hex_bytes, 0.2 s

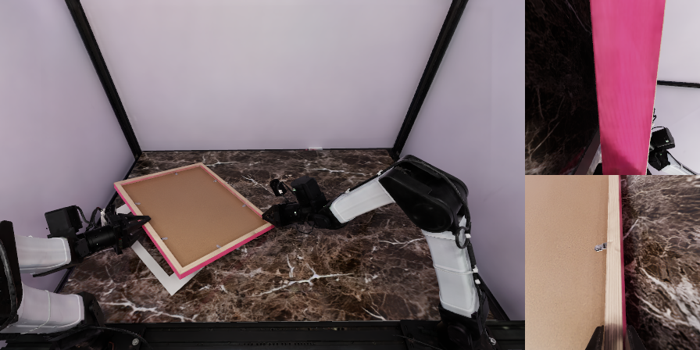R 9 645 528, -76 55 35, 64 50 59, 15. L -339 573 447, 69 29 67, 20 -96 21, 19. Camera 671, -1 66 75, 100 1 0

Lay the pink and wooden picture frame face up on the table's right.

8038007FD800800800FFF7FF804800800800800FFF
